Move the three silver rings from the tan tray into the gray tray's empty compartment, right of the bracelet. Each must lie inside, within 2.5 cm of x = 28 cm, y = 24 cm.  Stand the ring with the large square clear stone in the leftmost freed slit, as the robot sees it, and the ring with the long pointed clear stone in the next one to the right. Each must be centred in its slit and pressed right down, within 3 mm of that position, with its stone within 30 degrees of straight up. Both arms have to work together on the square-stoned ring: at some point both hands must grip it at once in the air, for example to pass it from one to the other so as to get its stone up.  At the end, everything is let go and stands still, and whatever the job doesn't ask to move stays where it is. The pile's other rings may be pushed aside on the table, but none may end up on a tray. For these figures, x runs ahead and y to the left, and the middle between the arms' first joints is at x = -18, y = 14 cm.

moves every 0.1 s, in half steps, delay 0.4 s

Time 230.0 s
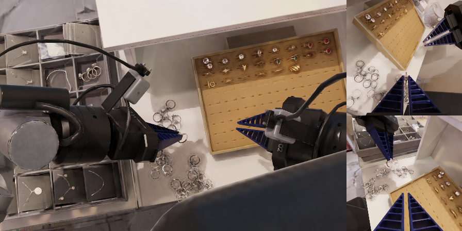C577 R529688288422557525523489597009e633610245 L504691284580558515552444435010e423647216

R540502514492500491500 L517500512515512511491
R548502515490500491500 L522506517522516517491
R536500513494500494500 L530504520526520518491
R515498505e509510478 L528506519525518520491
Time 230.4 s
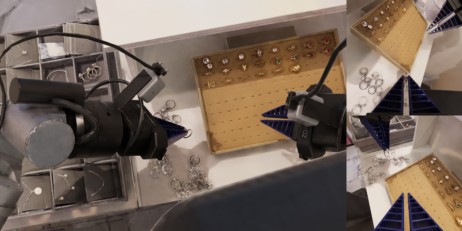C577 R540688292427565520523495597009e633593255 L506692286577562515551455427010e424647220

R504500501e507514483 L528506519525518520491
L528504517526520518491
L528506519526520518491
L528506519525518520491
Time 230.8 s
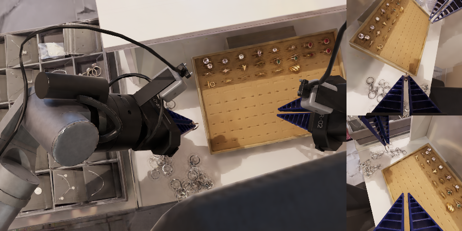C577 R546689294430570517522498597009e632588256 L510694290570569517547473416010e426646225

L528506519525520520491
Re507514485 L526506518525520520491
Re507518483 L524508518524518518491e528504517
L521506513520514517491e526506512
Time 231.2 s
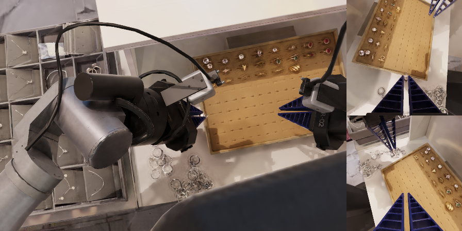C577 R547688294430569517523499597009e633590254 L515695294562575522538496408010e430645231

L516506509515510513491
L511508505508508507491
L507510504505506504491
Re505516483 L503510505
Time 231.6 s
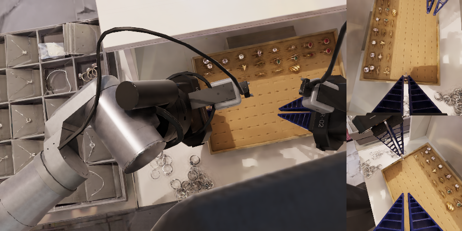C577 R546689294430569517523499597009e634591253 L520697299554579529525517405010e435645235

Re505518483 L505510504504502501491
L503510505
L504512501501502502491
L502506501
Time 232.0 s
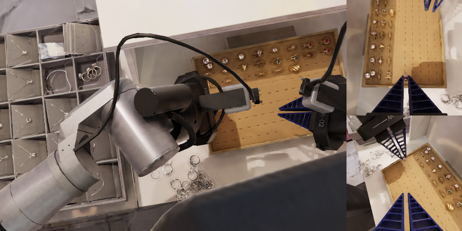C577 R546689294430570517523499597009e634592252 L522699300552580531520524405010e437646237

hold
hold
hold
hold
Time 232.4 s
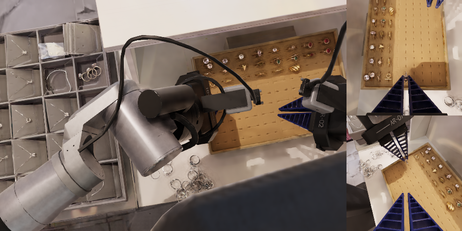C577 R546689294430569517523499597009e634593251 L522700301551580532519525405010e438646237

hold
L499506502502498501491
L497510503502496499491
L500508500
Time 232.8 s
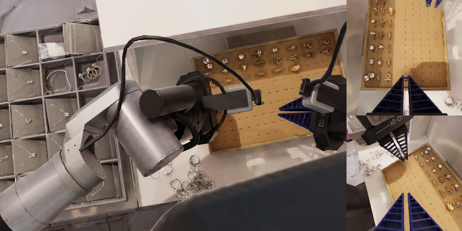C577 R547689294430570517523499597009e634593251 L522700301551580532519526405010e438646237

L498510501
L497510503
L498512501
L500510500
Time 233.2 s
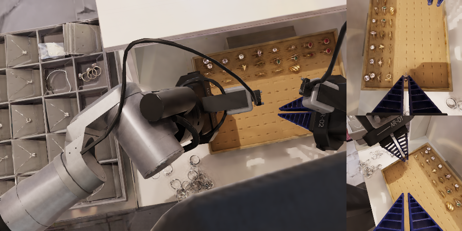C577 R547689294430570517523499597009e634593251 L522701301551579533520527406010e438646236

L500510500
L500510500
L500510500
L499510502
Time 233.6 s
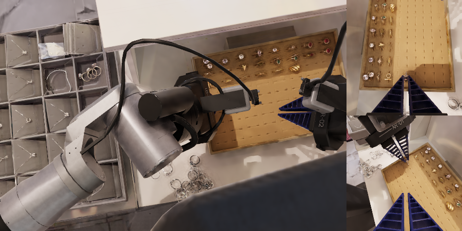C577 R547689294430570517523499597009e634593251 L521703302551579534521527406010e438647236

L499508502
L500506500
L500504500
L500506500
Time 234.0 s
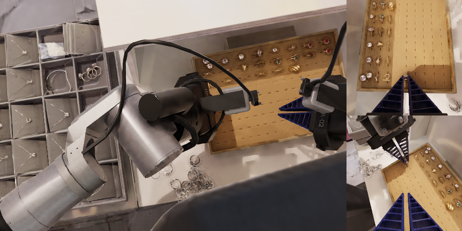C577 R547689294430570517523499597009e634593251 L522704302551579534521527406010e439647235

L500506500
L500506500
L500506500
L498508499
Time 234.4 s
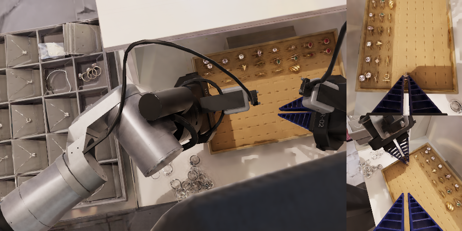C577 R547689294430570517523499597009e634593251 L521705302551579534521527406010e439647235

L500500500
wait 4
L500500500500500500514
L500500500500500500509
L500500500500500500506
hold
hold
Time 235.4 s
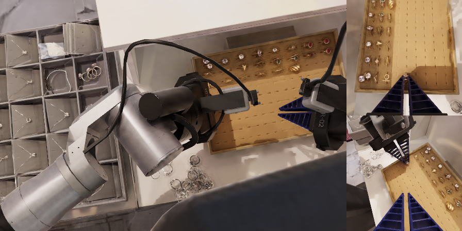C577 R547689294430570517523499597009e634593251 L522705303551579534521527406011e439647235

hold
hold
L492478491500498500493
L484454485500496500493
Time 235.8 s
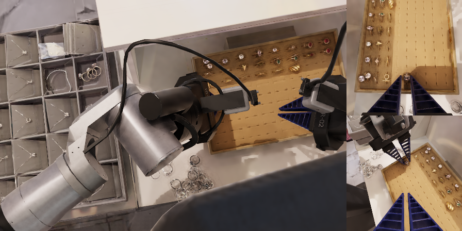C577 R547689294430570517523499597009e634593251 L522705303551579534521527406019e439647235

L471466487499482502500
L461492492497468503500
L459510490493464502500
L460510494493464502500
L462512493495464503500
L462512493495464503500
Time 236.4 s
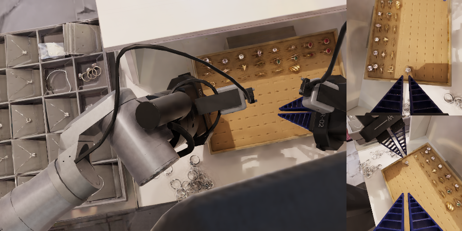C577 R547689294430570517523499597009e634593251 L517700300546580538530526408012e437647233

L463514491493462502500
L462514495495462503500
L462514493495464503500
L461514492493462502500
